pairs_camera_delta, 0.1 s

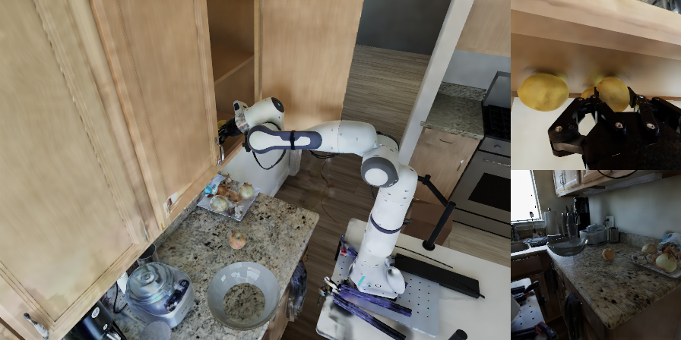R -186 -128 1307, -78 32 53, -25 62 -74, 53. Camera 1273, 0 -77 -64

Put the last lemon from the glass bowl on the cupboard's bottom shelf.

position x=-5 y=+2 z=+5 rotation rx=-0.5 ry=+0.0 rz=-0.1 grip=+27
